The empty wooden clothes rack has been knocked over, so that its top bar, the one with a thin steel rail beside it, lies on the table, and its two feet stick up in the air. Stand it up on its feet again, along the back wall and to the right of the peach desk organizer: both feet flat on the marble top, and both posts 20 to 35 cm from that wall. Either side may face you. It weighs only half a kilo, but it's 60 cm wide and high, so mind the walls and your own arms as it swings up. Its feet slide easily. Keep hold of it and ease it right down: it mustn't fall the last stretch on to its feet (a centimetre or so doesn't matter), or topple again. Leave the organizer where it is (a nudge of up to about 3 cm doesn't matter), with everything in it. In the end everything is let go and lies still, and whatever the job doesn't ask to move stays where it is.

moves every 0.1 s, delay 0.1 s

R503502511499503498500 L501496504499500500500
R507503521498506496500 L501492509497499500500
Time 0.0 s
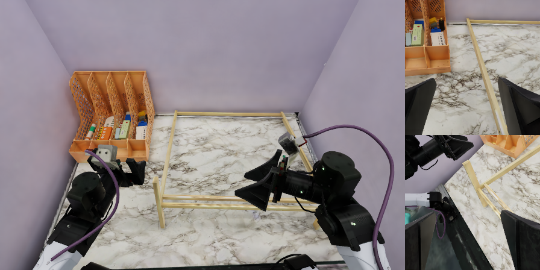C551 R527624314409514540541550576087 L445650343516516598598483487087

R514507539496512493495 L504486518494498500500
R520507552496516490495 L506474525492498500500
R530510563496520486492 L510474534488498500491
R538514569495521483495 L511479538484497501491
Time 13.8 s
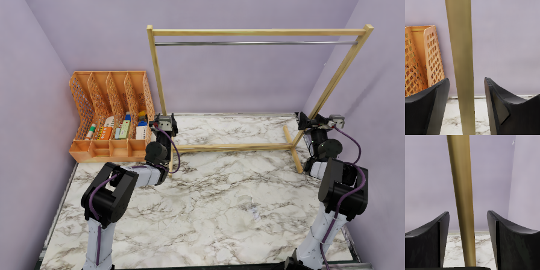C551 R616658407497464593600502504052 L465660404497465594600500504052

R500458484508501497500 L505461483508501496500
R500452474507501496500 L506455473507501495500
R501448461503501495500 L506449459504501494500
R503435465508501493500 L507436464508501493500
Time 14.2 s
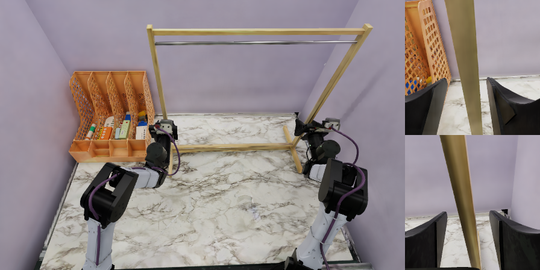C551 R614667406497476597600507505056 L463670402496477597600505505056

R505429474513502492500 L509428473513501491500
R508434474512503491500 L511431473512502491500
R506448474508502493500 L509446473509501493500
R506449468506502493500 L509448467506501493500
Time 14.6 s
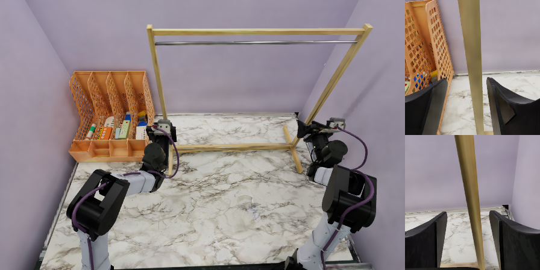C551 R614663400495481598599507507056 L463666396495482598600504506056

R507439468508503491500 L510440467508502492500
R506439470509503491500 L509439469509502492500
R505443474509502491500 L508443473509501492500
R506449478509502491500 L508448477510501493500
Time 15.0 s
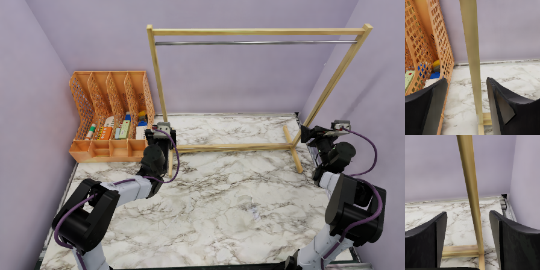C551 R614660393495487599599508506056 L464663389495489599600504505056

R506452481509502492500 L509451480509501493500
R506452482510503492500 L509451480510502493500
R505449482511503491500 L509448481511502492500
R506447482512503491500 L509446481512502492500
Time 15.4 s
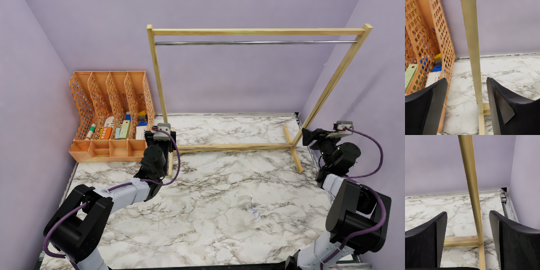C551 R614661389494493600599509507056 L464664385495494600600505506056

R507447483512503490500 L509446483512502491500
R507447487513503490500 L509448486513502492500
R506449489514503490500 L508449488514502492500
R505450491514503491500 L508449490514502492500
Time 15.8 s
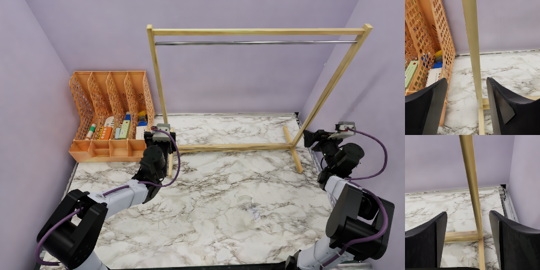C551 R614660387494495600599509507056 L464663383494497600600505506056

R506449492515503491500 L509449490515502492500
R506448492515503491500 L509447491515502491500
R506447492516503490500 L509446491516502491500
R505449493515503491500 L508448492515502492500
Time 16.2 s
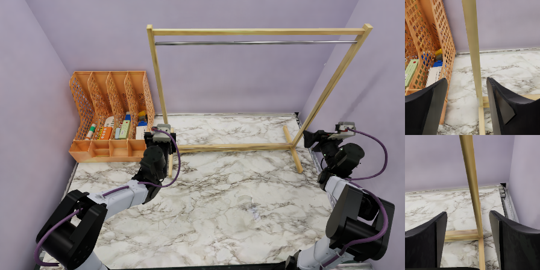C551 R615659386494495600599508506056 L465662382495496600600505505056

R504456495513502492500 L505456495514501493500
R502470498510501494500 L502469499510500494500
R502482501507501496500 L501481502507500497500
R502490502504500497500 L501489503504500498500
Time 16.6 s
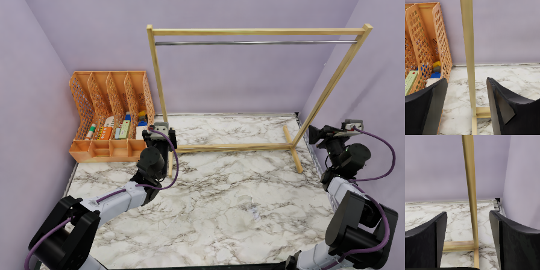C551 R615649384495485599600502506056 L466652380495487599600499505056

R502494502 L501492503503500499500
R502498502 L501496502
R502500502 L501501502
R501503502 L501505502
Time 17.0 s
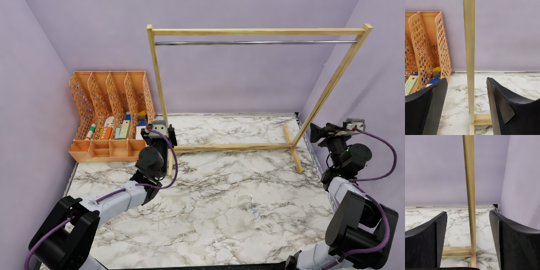C551 R615647384495482598600499505056 L466649380495483598600496505056

R501505502 L501506502
R501506502 L501506501
R500506501 L501506501
R500506501 L501507501
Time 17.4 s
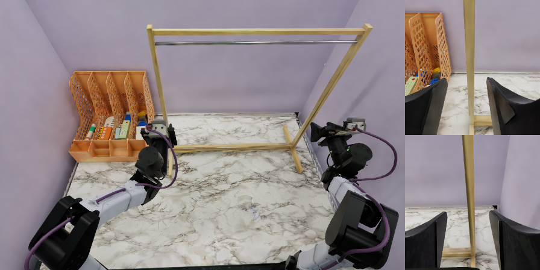C551 R616646384495482598600499505056 L466649380495483598600496505056

R500504500 L500506501
R500503500 L500505501
R499503500 L500503500
R499502500 L500502500
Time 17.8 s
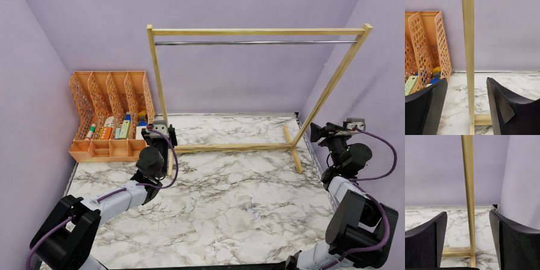C551 R616647385494482598600499506056 L466650381495484598600497505056

R499502500 L500502500
R500502500
R499502500
R500502500
hold
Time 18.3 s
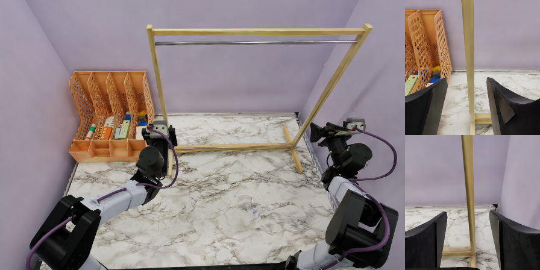C551 R616647385494483598600499506056 L466650381495484599600497505056

hold
hold
hold
hold
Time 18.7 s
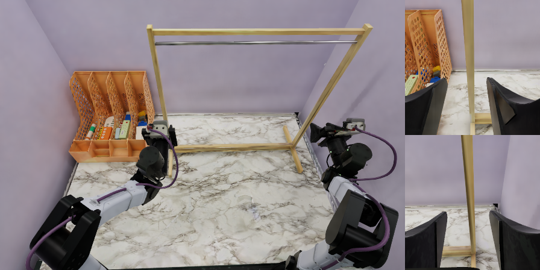C551 R616647385494483598600500506056 L466650381495484599600497505056

hold
hold
hold
hold
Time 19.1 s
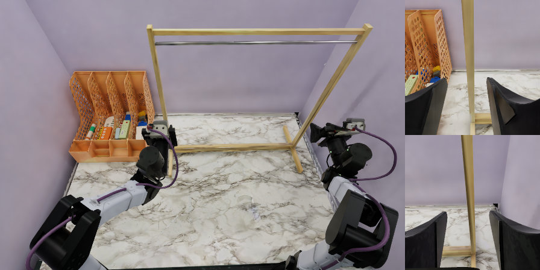C551 R616647385494483598600500506056 L466650381495484599600497505056

hold
hold
hold
hold
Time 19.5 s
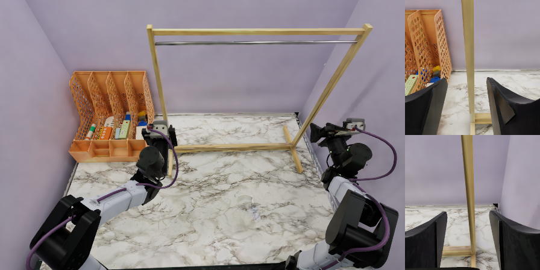C551 R616647385494483598600500506056 L466650381495484599600497505056

hold
hold
hold
hold
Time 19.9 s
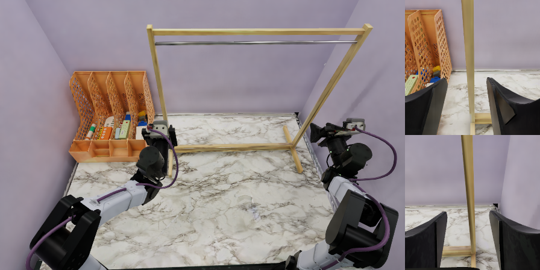C551 R616647385494483598600500506056 L466650381495484599600497505056

done
